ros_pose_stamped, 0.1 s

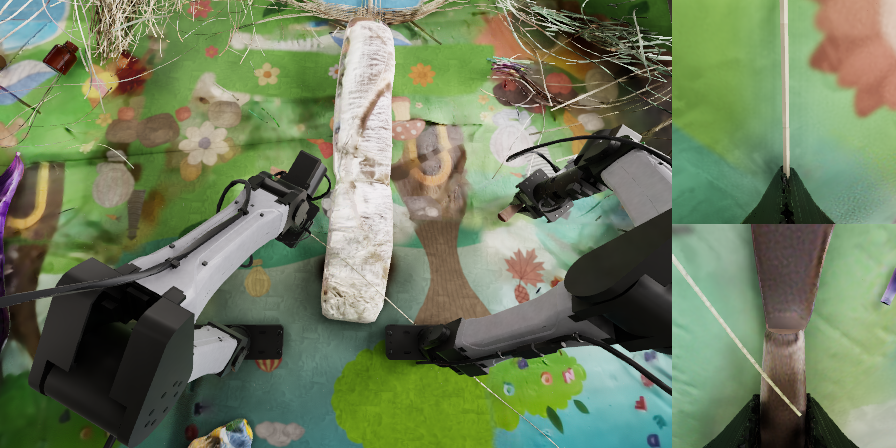R 307 -439 15, 0 0 -100, -80 -60 0, 21. L 253 85 13, 0 0 -100, 83 -56 0, 1. Camera 145 1 635, 18 -1 -98, 0 -100 1
right_pose: {position: {x: 0.3069, y: -0.4391, z: 0.0149}, orientation: {x: -0.894, y: 0.447, z: 0.003, w: 0.001}}
right_gripper: {position: 0.0210}
left_pose: {position: {x: 0.2532, y: 0.0845, z: 0.0130}, orientation: {x: -0.884, y: -0.467, z: -0.003, w: 0.001}}
left_gripper: {position: 0.0007}

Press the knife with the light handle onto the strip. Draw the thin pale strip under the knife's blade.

right_pose: {position: {x: 0.3059, y: -0.4365, z: 0.0526}, orientation: {x: -0.908, y: 0.420, z: 0.005, w: -0.004}}
right_gripper: {position: 0.0000}
left_pose: {position: {x: 0.2561, y: 0.0845, z: 0.0259}, orientation: {x: -0.892, y: -0.452, z: -0.002, w: -0.002}}
left_gripper: {position: 0.0000}
